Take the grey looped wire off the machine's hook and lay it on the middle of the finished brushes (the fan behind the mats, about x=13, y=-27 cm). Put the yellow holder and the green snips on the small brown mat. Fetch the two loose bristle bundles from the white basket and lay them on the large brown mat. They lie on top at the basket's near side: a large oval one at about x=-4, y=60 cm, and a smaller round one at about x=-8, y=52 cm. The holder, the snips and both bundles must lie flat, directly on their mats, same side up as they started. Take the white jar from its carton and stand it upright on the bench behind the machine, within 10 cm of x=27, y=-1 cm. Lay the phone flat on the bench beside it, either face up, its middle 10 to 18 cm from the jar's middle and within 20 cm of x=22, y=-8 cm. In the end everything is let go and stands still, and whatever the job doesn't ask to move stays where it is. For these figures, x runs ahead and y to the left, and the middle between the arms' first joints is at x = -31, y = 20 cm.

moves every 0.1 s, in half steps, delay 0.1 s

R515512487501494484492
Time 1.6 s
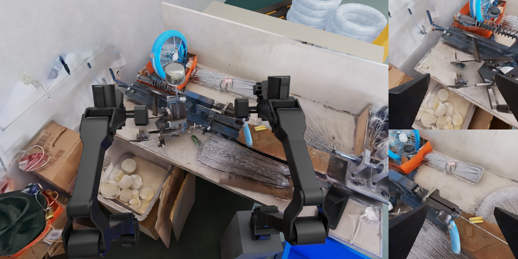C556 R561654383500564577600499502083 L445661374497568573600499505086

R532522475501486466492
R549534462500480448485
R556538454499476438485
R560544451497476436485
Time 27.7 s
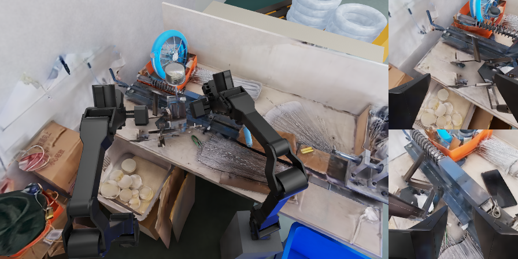C556 R514675394468571562591505541031 L445661374497568573600499505086

R448566401507476489500
R460576406505472486500
R495592437497474484500
R523598464492478481500
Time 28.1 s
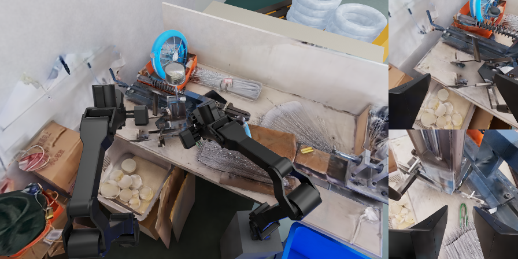C556 R506690376465573558583495556031 L445661374497568573600499505086

R541596491489484483500
R542592499487486485500
R525568512493492491500
R503550516496496496500
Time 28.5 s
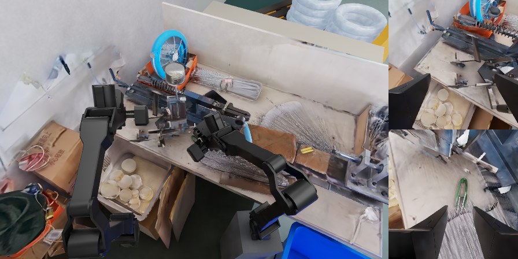C556 R514708376467581549576491564031 L445661374497568573600499505086

R493524509
R498508502
hold
hold
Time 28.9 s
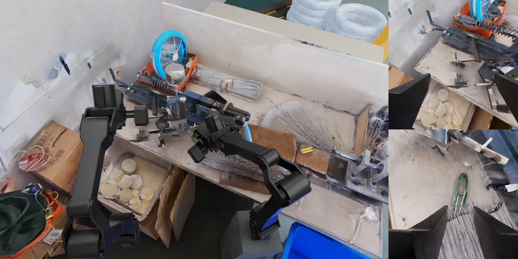C556 R513710377467581549576492565031 L445661374497568573600499505086

R488512519490506499500
R475524538480514498500
R475538538480516498500
R481544531486514501500
R490538521494506500500
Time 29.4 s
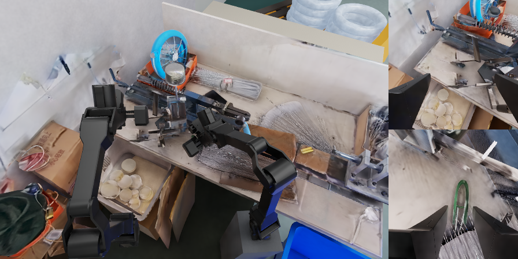C556 R509718384472587542581498558031 L445661374497568573600499505086

R491526515
R496514506
R498504502
R500500500500502500495
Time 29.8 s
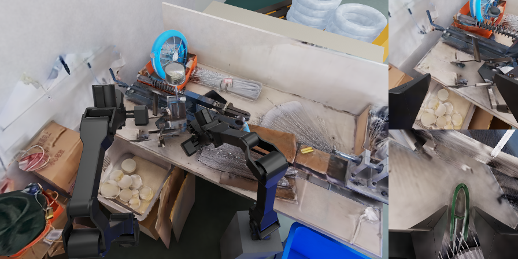C556 R508721385472587541582499558031 L445661374497568573600499505086

R500500500500502500495
R500500500500500500490
R502500500500500500490
R498500500500500500495
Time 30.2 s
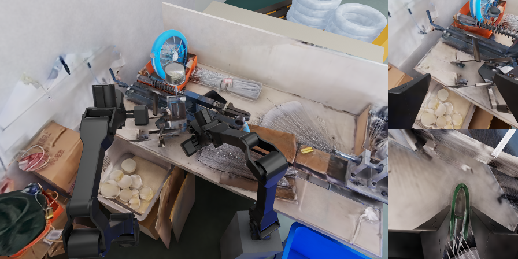C556 R508721386473587542582499557021 L445661374497568573600499505086

R500500500500500500490
R500500500500500500495
R500500500500500500495
R500500500500500500495
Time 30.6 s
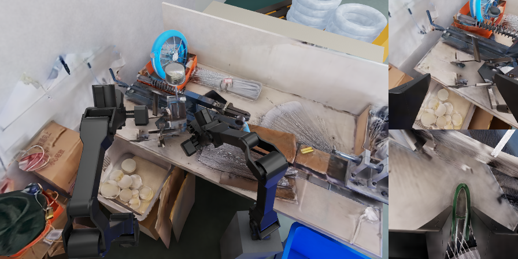C556 R508721385472587541582499557020 L445661374497568573600499505086

R500500500500500500505
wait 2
R500476500
R500452498
R510442477500512500500
R522448456500524498500
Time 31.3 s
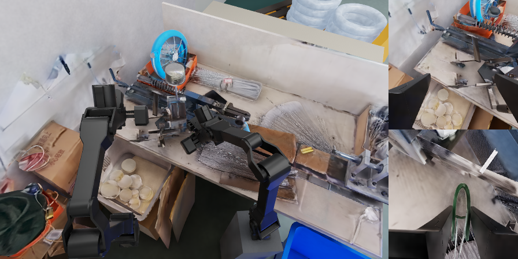C556 R508713384473587542583499556020 L445661374497568573600499505086

R542460427500536496500
R557468414502542496500
R579482416502542498500
R592488425502540502500
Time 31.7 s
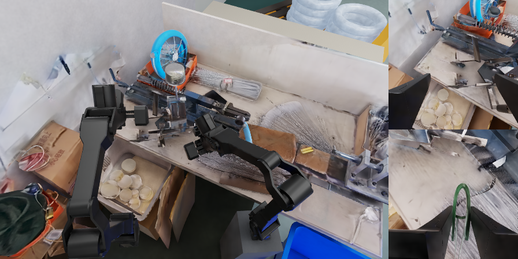C556 R520706369488586549595496531020 L445661374497568573600499505086

R605492438502540504500
R607496445500540504500
R612496455500544504500
R612494461500546504500
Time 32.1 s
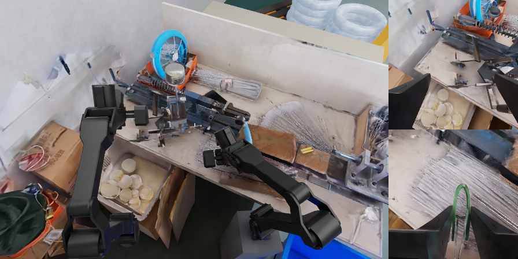C556 R542705357499586551600499504020 L445661374497568573600499505086

R609492471500550502500
R608492475500552502500
R606492481500556502500
R606492485500558500500
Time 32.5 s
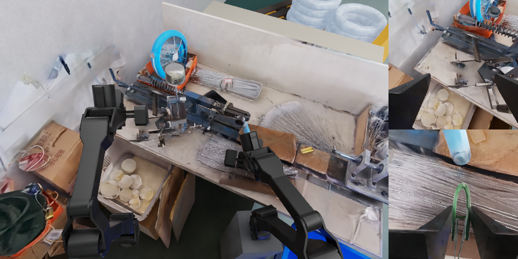C556 R564703351516586548595500468020 L445661374497568573600499505086

R603492490500558500500
R603492494500558500500
R602494498500558500500
R604494503500558500500
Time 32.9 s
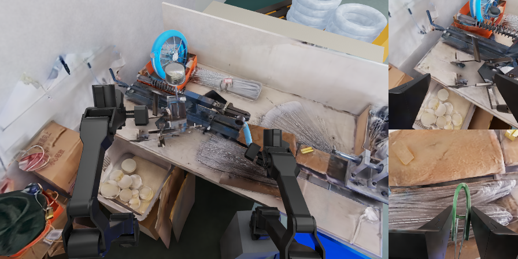C556 R585702349534586537574500433020 L445661374497568573600499505086

R606496507500556500500
R607498511500556500500
R611498515500552500500
R613500517500550500500
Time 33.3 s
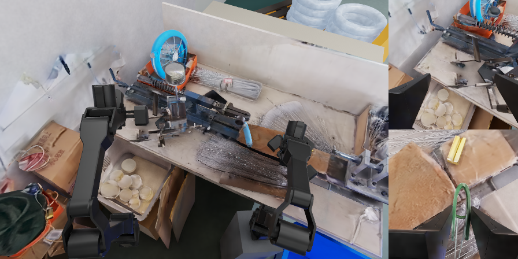C556 R607702350546586521543500409020 L445661374497568573600499505086

R613502519500546500500
R611504521498544500500
R581510515498530500500
R553514510500518500500
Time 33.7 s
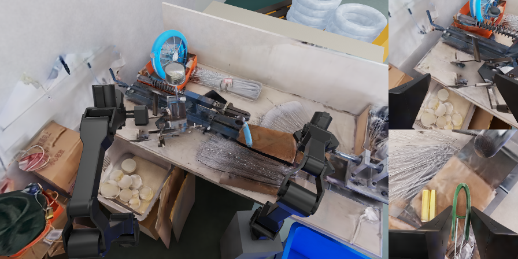C556 R629703353550587506514499401020 L445661374497568573600499505086

R524524504500508500500
R508526503
R500518502
R500506500
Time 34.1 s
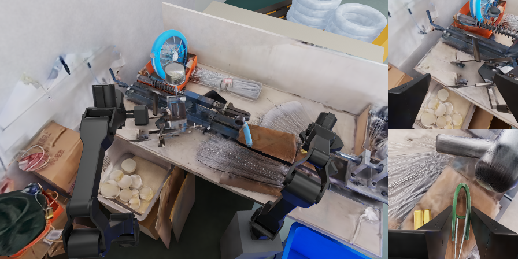C556 R631707353550587505512499401020 L445661374497568573600499505086

hold
hold
R500500500500500500514
R500500500500500500513
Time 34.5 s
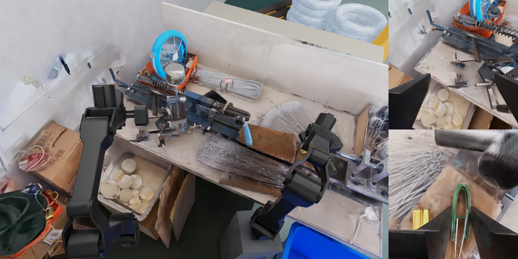C556 R631707353550587505512499401024 L445661374497568573600499505086

R500500500500500500508
hold
hold
hold
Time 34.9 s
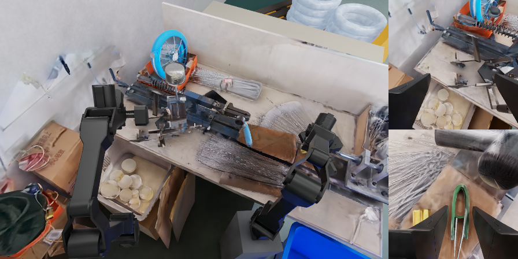C556 R631707353550587505512499401031 L445661374497568573600499505086

hold
R500476500
R500452500
R508414501500498500500
R514388499498496500500
R530374498498494500540
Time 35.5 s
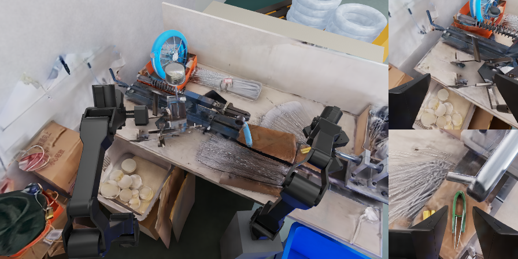C556 R633689353550587505513498401038 L445661374497568573600499505086

R542372499498492498540
R576396502500494496540
R602420506500496494520
R624452508501496492507
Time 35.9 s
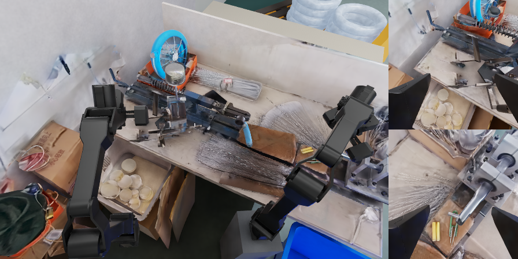C556 R647671353552585506516498401085 L445661374497568573600499505086

R632468509503496490500
R634490505505496486500
R636502501507494485500
R620512500507494485500
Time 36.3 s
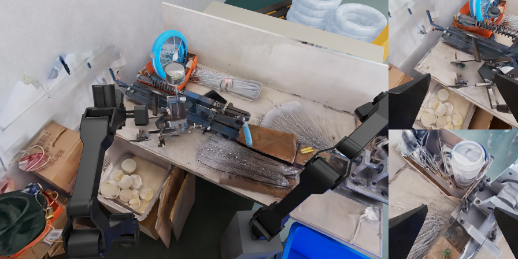C556 R674668354559581510519498402085 L445661374497568573600499505086

R602514498505494486500
R560526501503496492500
R528534500
R506524502
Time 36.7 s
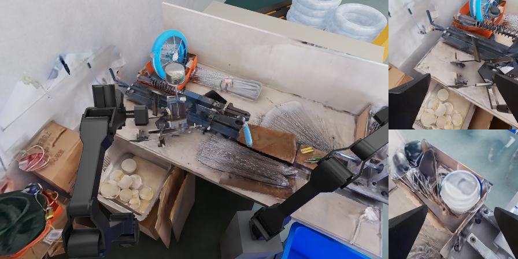C556 R687673354563577513522499402085 L445661374497568573600499505086

R502508500
hold
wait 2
R502512504500514504500
R503524506499530510500
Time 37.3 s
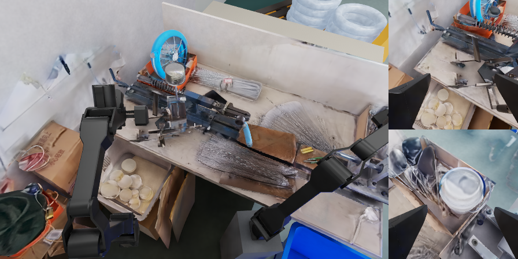C556 R688674354563577512520500402085 L445661374497568573600499505086

R519544508499524508500
R536556505500510504500
R536548503
R524530504
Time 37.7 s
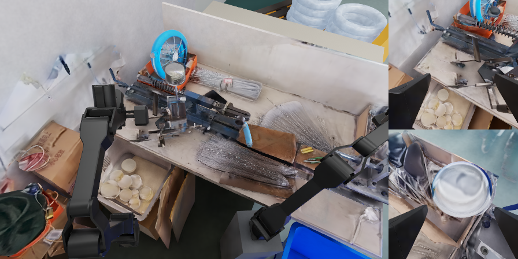C556 R693685355560580505508500400085 L445661374497568573600499505086

R512512501
R504502498
R500500500498500500492
R500502500498500500492
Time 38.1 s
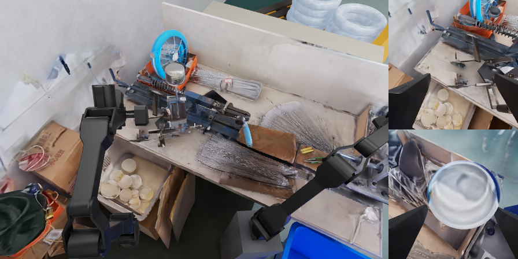C556 R694686355560580505508500400082 L445661374497568573600499505086

R500500500500500500485
R500502498500500500485
R500500500500500500485
R500502500500500502485
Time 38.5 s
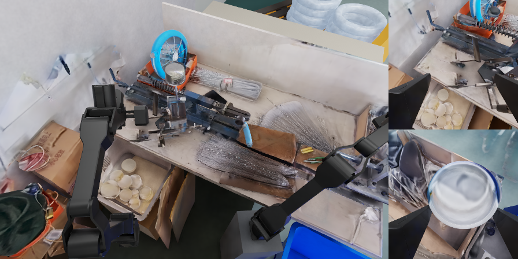C556 R694686356560580505508500400073 L445661374497568573600499505086

R500500500500500500492
R500500498500500500492
R500500500500500500492
hold
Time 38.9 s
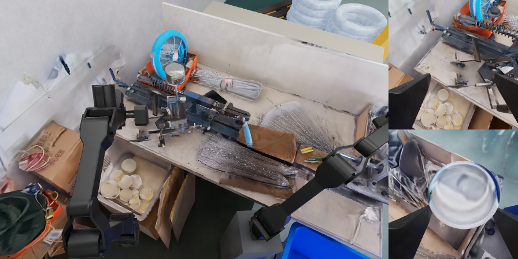C556 R694686356560580505508500400073 L445661374497568573600499505086

hold
hold
R494472498502500494490
R488446497505500490490
R482420497507500487490
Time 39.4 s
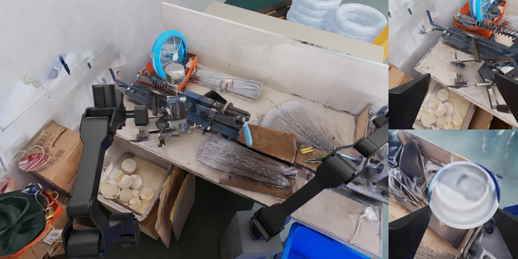C556 R693682355562578506508500400073 L445661374497568573600499505086

R478406500509500483490
R448432518509492487490
R423458536509484493490
R399484554508476499490
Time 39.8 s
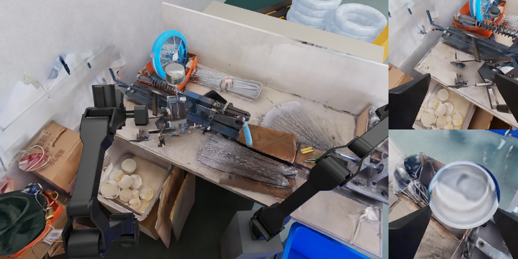C556 R683668358568572513514505401073 L445661374497568573600499505086

R391494559506474500490
R386502563506472500490
R386508563506470502490
R389510561506468504490
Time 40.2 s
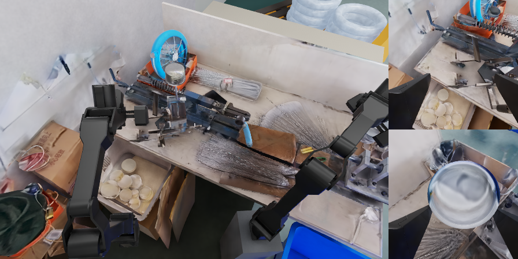C556 R661668371563572529533509406073 L445661374497568573600499505086

R388510563506468504490
R386512563506468504490
R389514561506468504490
R388514563506466504490
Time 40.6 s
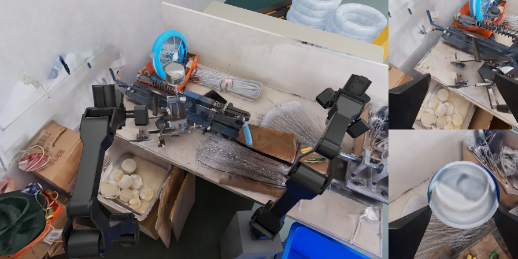C556 R636671386551573546555514418073 L445661374497568573600499505086

R389516561504466504490
R389514561504468504490
R389514561503468506490
R389516561503468506490
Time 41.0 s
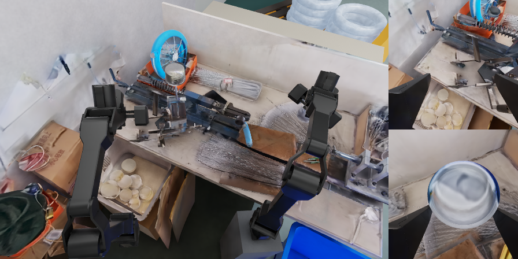C556 R616674397538573557570517430073 L445661374497568573600499505086

R389516561505470506490
R387518561505470506490
R386518563505470506490
R388522563504472504490
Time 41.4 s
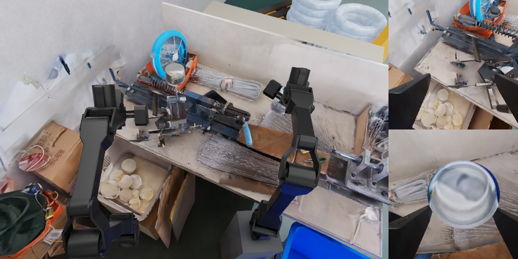C556 R593678410522572565582523447073 L445661374497568573600499505086

R388522563504476504490
R393528561498480502490
R397530562492484497490
R434540545481496484490
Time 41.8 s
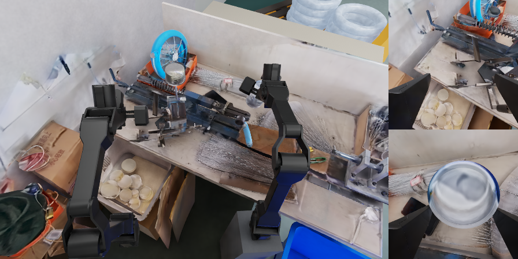C556 R571684423511574567589523460073 L445661374497568573600499505086

R469542530474508472490
R497554516478512472490
R505562508484510477490
R504554504493504489490
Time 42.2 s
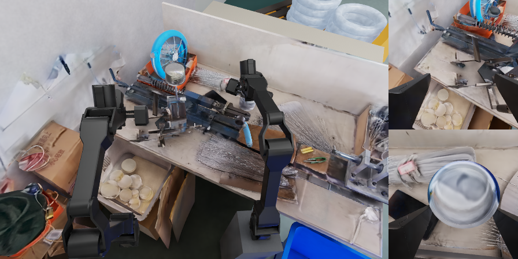C556 R567695427527580554589502454073 L445661374497568573600499505086

R502538502
R500516500
R498504500
hold
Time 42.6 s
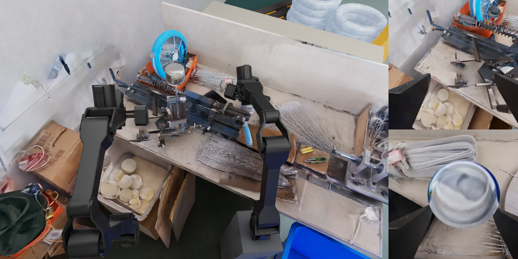C556 R568699427529580553588500453073 L445661374497568573600499505086

hold
hold
R500500500498500500514 L487524493495486492500
R498500500500500500514 L475548486489470483500
R500476500500500500511 L464572479486454477500
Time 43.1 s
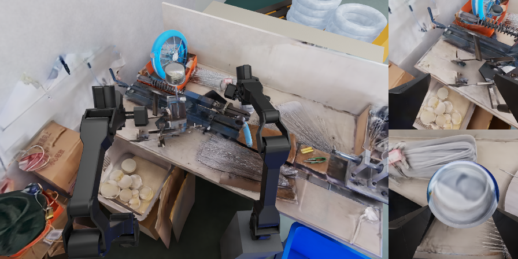C556 R568699427529580553588499453088 L443666373494571570599494515086

R500452500 L456582476486446475500
R509438483500500502500 L454588476488442475500
R517442463500502504500 L452588474488442477500
R534448427499504508500 L454588474488442477500
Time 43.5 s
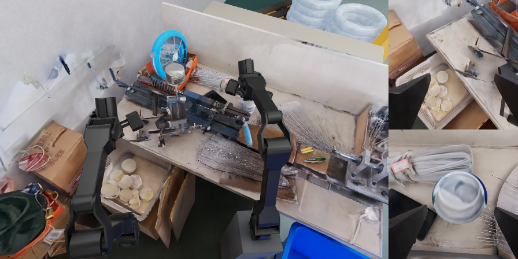C556 R569689424528580553588501453086 L435683368480579558584483552086

R547450397499504512500 L454590474490440479500
R560454383499506512500 L454590474492438481500
R562460383499508510500 L454590474491438483500
R566468385498510506500 L456588474491438483500
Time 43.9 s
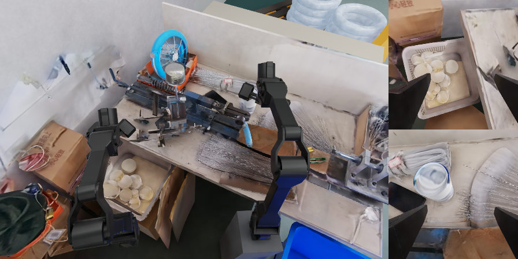C556 R580679402524582552586507449086 L426700362469586541552479583086

R570468385498512504500 L456588474493438485500
R576472386496516502500 L458590472493436487500
R578476386496518502500 L460590473493436487500
R576478386496520500500 L462590475491436487500
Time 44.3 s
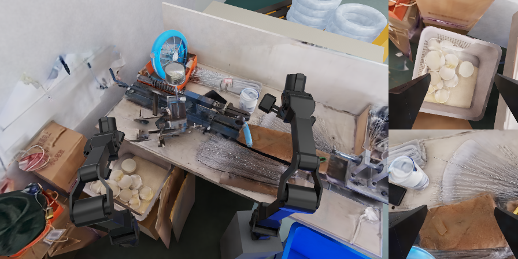C556 R596674379528584547579507440086 L418718357463590521509482598086

R576476386496522498500 L462592477491436487500
R574478386496524498500 L466592479491436487500
R576476386496528498500 L468594479493436489500
R575476388496530498500 L471594482493436489500
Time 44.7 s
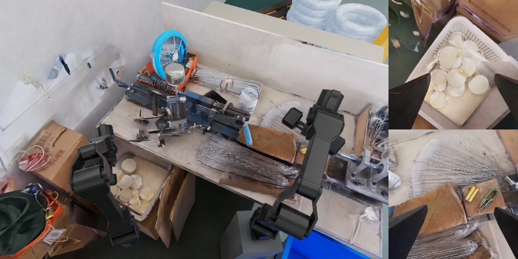C556 R611669355537584540568505427086 L412736353466594498465490593086

R573474388496532498500 L473594484491436489500
R573474388496534498500 L475594484489438491500
R573474388494536498500 L477594486489440493500
R564476403494532498500 L485582491492460497500
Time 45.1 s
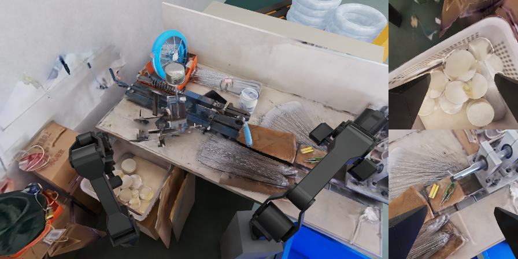C556 R626664332546585527549501413086 L406755350476594478429498570086

R555480418496528498500 L492570497496478500500
R530488454498514500500 L498538500498492500500
R509494485 L498512502
hold
